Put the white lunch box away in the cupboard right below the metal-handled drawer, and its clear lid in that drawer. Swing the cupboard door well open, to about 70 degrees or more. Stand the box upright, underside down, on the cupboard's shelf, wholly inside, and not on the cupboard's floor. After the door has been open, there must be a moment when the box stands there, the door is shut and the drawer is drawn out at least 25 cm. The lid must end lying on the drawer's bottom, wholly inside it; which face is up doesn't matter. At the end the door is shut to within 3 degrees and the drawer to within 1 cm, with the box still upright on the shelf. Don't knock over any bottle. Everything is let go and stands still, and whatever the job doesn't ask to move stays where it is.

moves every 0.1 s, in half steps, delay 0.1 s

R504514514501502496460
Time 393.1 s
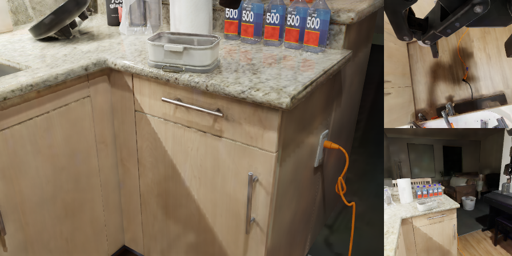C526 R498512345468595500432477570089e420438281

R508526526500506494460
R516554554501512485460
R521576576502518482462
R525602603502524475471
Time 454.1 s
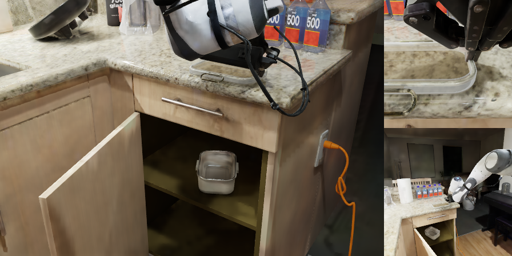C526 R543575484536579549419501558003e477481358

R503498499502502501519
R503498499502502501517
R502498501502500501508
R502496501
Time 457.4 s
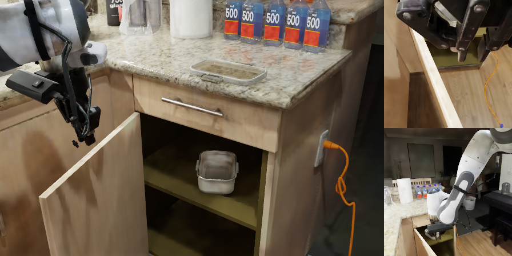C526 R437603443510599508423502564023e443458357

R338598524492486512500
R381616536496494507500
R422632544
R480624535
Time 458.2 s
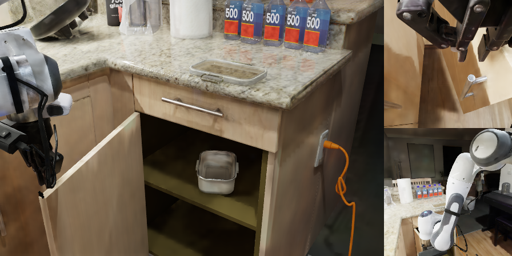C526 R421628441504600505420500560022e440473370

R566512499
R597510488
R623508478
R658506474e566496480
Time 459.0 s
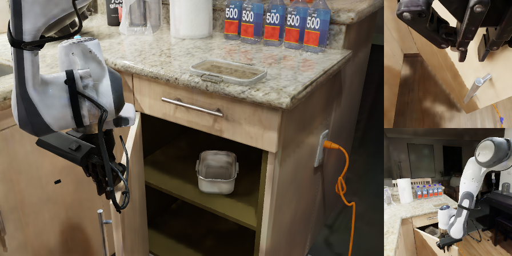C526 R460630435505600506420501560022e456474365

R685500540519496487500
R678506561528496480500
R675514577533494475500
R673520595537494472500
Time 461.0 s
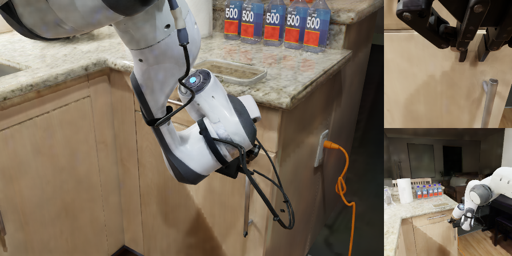C526 R535628473538577552419500559022e466511374

R503512522
R502510520
R500506519
R499500515
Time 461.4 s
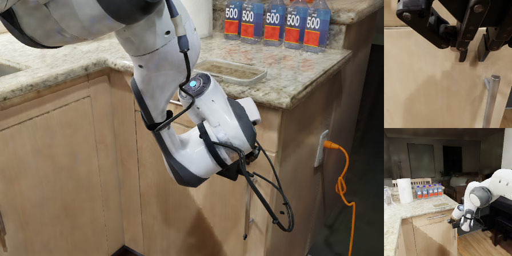C526 R535630474538576553419499559022e466514374

R501496509
R501494503
R503496497
R503496497
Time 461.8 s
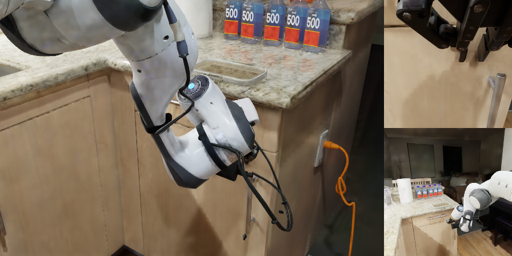C526 R535631476538575553419500558022e465515374

R503496497
R503496497
R493488489497496497513
R483482482494492492513
R459468465487484483511
R433458448479476474500
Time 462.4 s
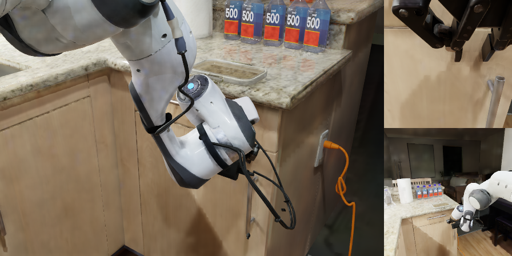C526 R534629475539574555416504555036e460514376

R413448444471470465500
R405440443465466459500
R412438454462466456500
R424442462461466453500
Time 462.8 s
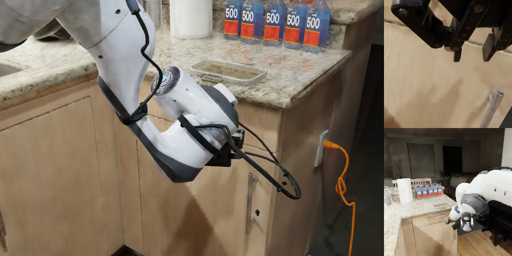C526 R522620474545571554411529536036e442510381

R439450474461466451500
R452458480461466451500
R460466487460466449500
R465472492459466446500
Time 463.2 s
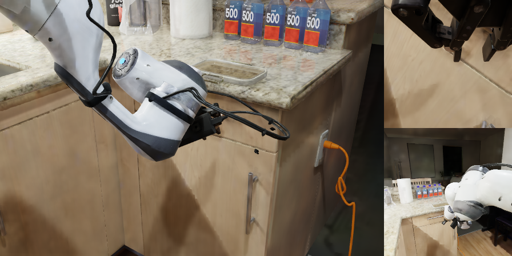C526 R512609477552567553417554512036e422507382

R468476496457466446500
R468478496457466444500
R472478497457466444500
R476478496459466444500
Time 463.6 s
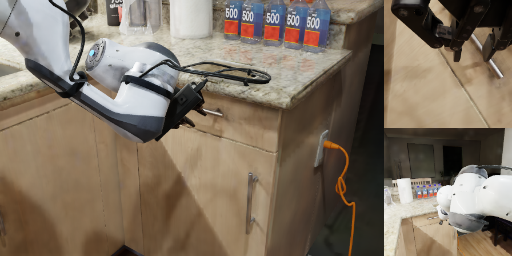C526 R503602482558560554435575486036e409509380

R483482494462470449500
R489486490465474453500
R503496491469480460500
R516504490473486466500
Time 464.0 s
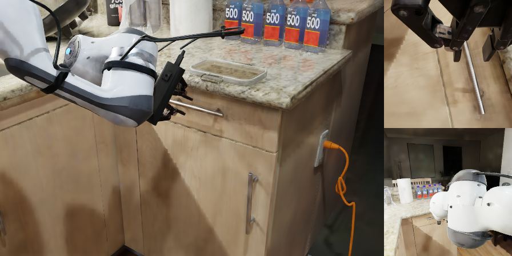C526 R497596487562554557458584466036e401512378

R534518494478492476500
R547528499484498484500
R556534502489502490500
R562538504489504494500
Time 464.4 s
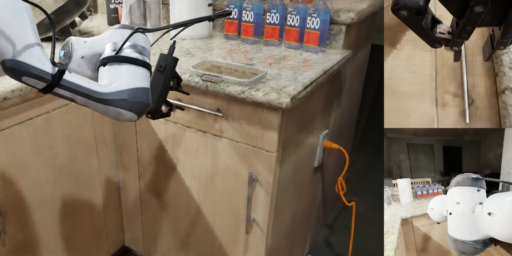C526 R498595489564551558468586460036e401515378

R561542506491504497500
R559548505492504499500
R553548505492504499500
R550546502492504499500
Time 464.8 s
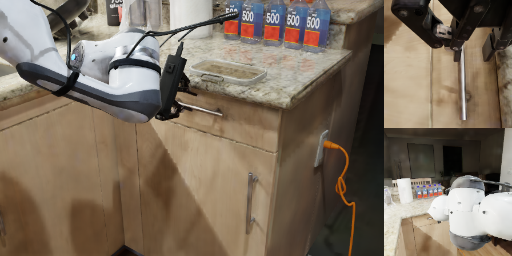C526 R503598492564550557470586459036e406517380

R541538497494504500500
R533532490494504500500
R528528486494506500500
R525526483494506500500
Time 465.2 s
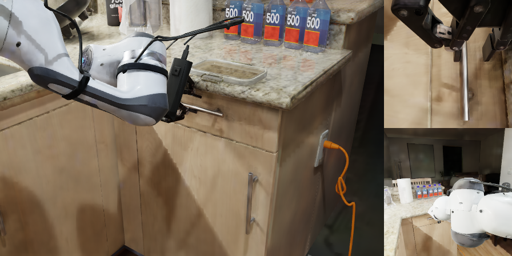C526 R505600494564550558470586459036e409519381

R525526481494506500500
R528526478493506502500
R523522480493506502500
R516514489495504503500
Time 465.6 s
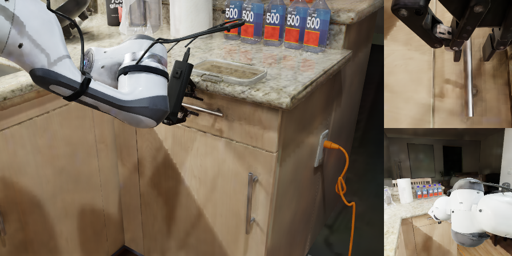C526 R507603492566551556470585457036e411519381

R506502496
R497492501e496490499
R494490500
R495494496
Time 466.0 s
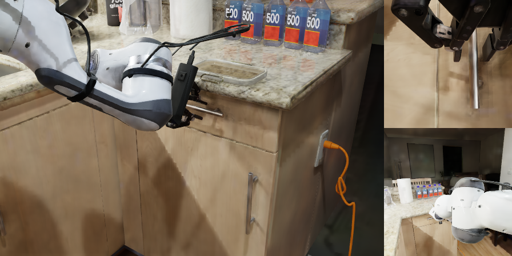C526 R508603493565552555469584456035e413518381

R499500489
R504500489
R503500491
R500500494
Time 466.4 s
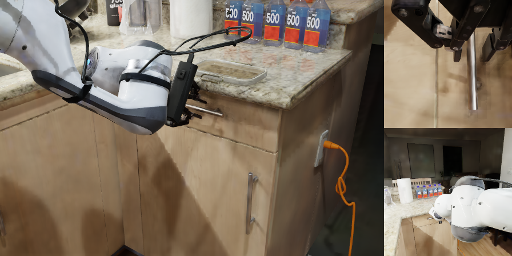C526 R508603492565553554468584456035e412517381

R494500498
R496500501
hold
hold
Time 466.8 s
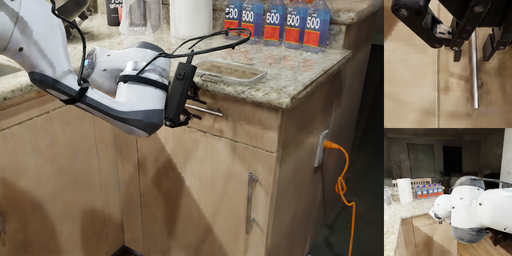C526 R507603491566553554468584456035e411517381

hold
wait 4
R501498503503500499465
R501500503503498499465
R499502502500498500468
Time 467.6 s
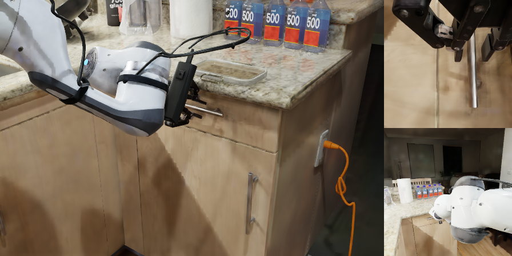C526 R508602491566552554468584457023e411517381

R497504501500498500477
R497504503500498500486
R497502503502498501488
R497502503502498501488
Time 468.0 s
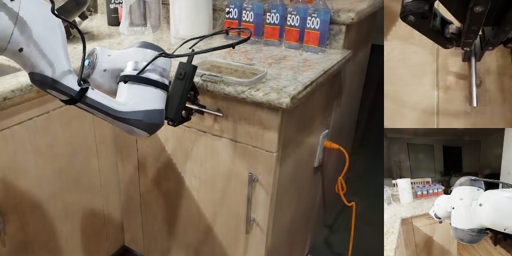C526 R508602491566552554469584457012e411518381

R497502503502500501488
R497502503
R497502503
R497502503
R497502503
R485502487
R472502470
R443502431494500504490
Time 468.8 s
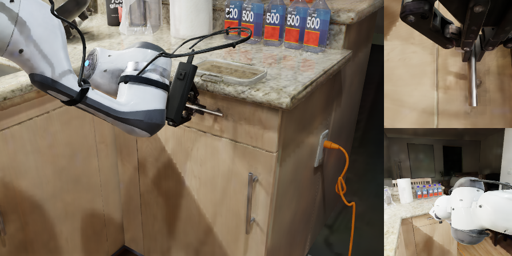C526 R508602491566552555469585457012e409518380

R417502395489500509490
R390504356482502515490
R369504328474502521490
R355504309468504525490
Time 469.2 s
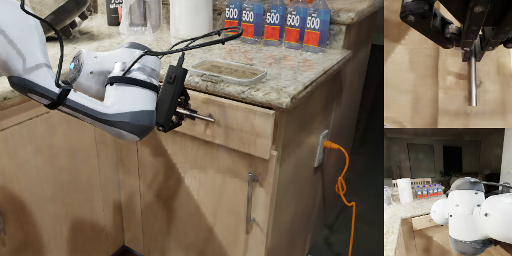C526 R499602479564555553468582453012e398514376

R346506297465504529490
R349506301465504530490
R353506306467502531490
R369506328470500528490
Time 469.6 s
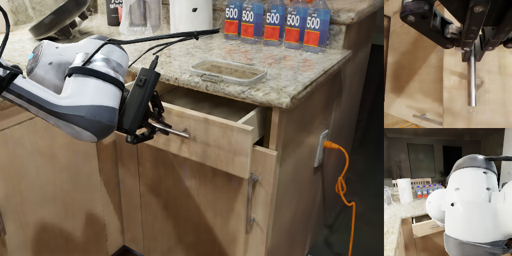C526 R483603456560566545461573444012e386500368

R384506348473500525490
R407504381476500522490e512366445
R426504406480500516490e523384457
R446504434483500513490
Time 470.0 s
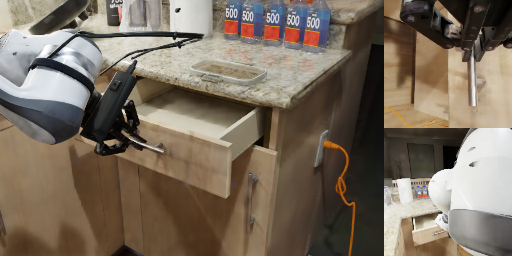C526 R472603441555574539456566439012e382488361

R459504451486500510490
R468504464489500507490
R474504470492500506490
R475504473492500506490
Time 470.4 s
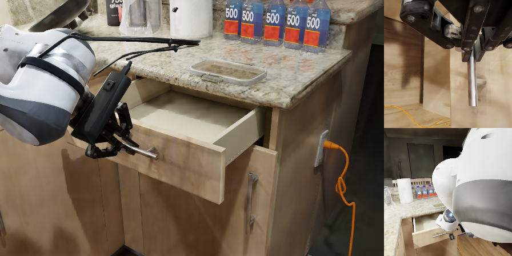C526 R469603438553576538455563437012e383482360

R477504473492500506490
R477504475492502506490
R480504479494502504490
R484504484496502505490
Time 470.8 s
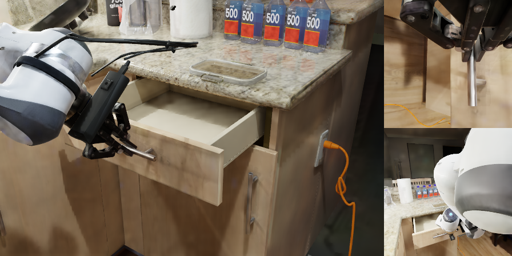C526 R468603436553577536454561435012e384480359

R490504492
R494504498
R499504504
R500504506
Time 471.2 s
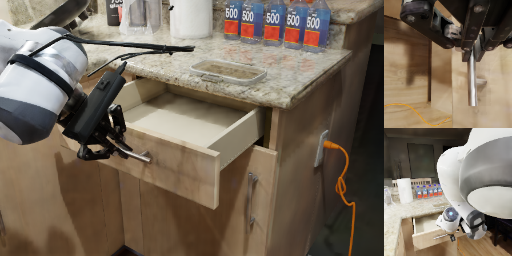C526 R466603434552578534453559435012e385476358

R501504509
R501504509
R501504509502500501516
R501504509502500501516
R501504509502500501515
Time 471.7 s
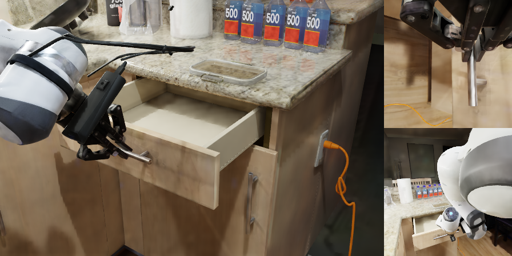C526 R466603434551579534453559434021e385476358

R504498512504500499507
R508492515
R508492515
R508492515
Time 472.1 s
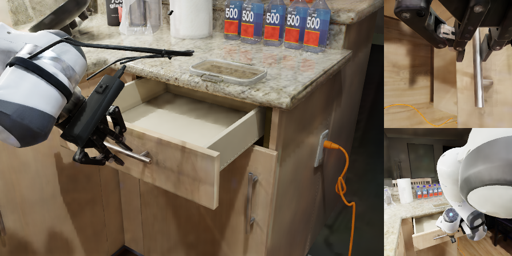C526 R465604433551579534452559435028e385477358

R508492513
R507494511
R504498506
hold
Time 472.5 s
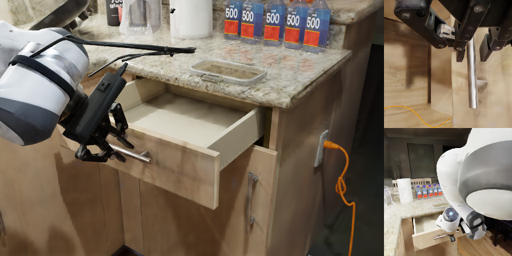C526 R467603435551578535453560436028e385477358

R491488495
R481474487
R474456483497500501500
R468444475
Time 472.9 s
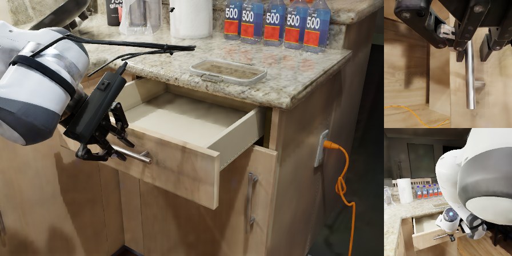C526 R466601436552578537454561436028e385476357

R470428469489502507500
R473414466482502511500e624330423
R475394467477502518500
R472382463473502525500
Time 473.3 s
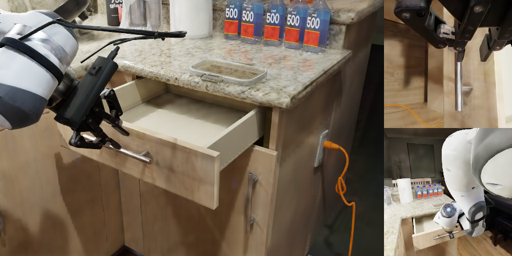C526 R464592436553578533453560435028e392465351

R495378477477512537500
R516374495485524546500
R551390523499538546500
R579412543509548543500
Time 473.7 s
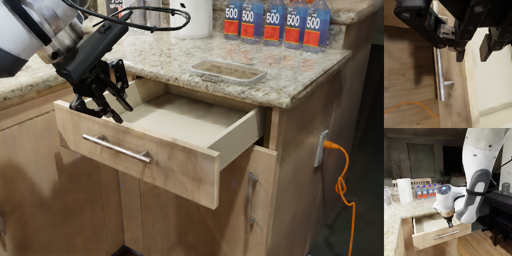C526 R470577437544587522436548440028e413448342

R592440554513554536500
R598462562513556532500
R599474571513556530500
R603478576514558528500
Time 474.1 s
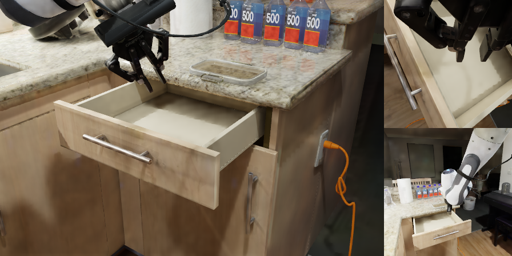C526 R487567446534592521413540470028e425446343

R608480582514558528500
R609480584514558528500
R610478589516558528500
R609478591515560530500
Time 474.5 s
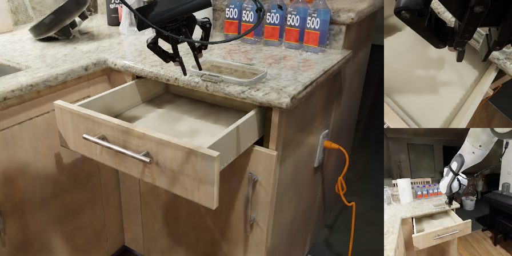C526 R506562456529593521404529504028e431453352

R608476595517562531500
R607476596517562531500
R598478593516556528500e582588563
R589482588517550527500e584590557
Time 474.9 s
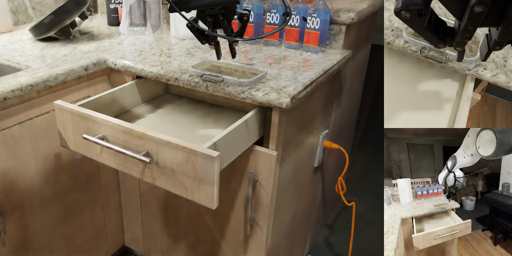C526 R524558467525594523409515538028e440462361

R570486576513540523500
R555486564510534520500
R531488552507522517500
R513488542504514514500
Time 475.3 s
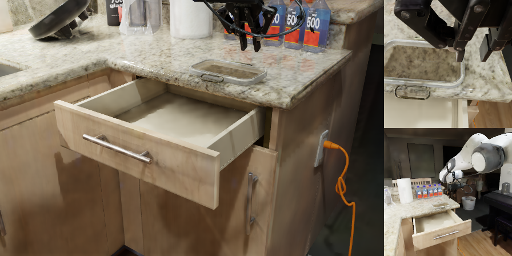C526 R536557475522594524418505557028e448472367

R500490532503506511500
R491490520501502509500
R487490513499500508500
R485488508499498508500
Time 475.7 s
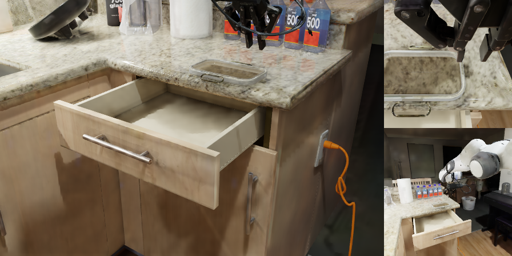C526 R538557478522594525420503560028e451476369

R485488506499498508500
R486488504499498508500
R489490503499498508500
R493494502
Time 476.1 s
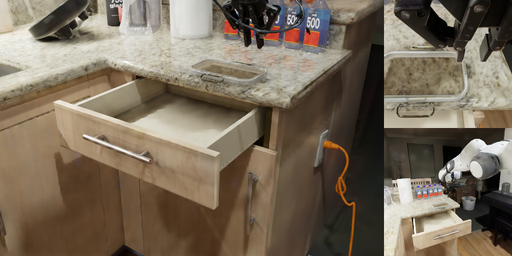C526 R537556479520595525420501560028e452476369

R496496501
hold
hold
hold
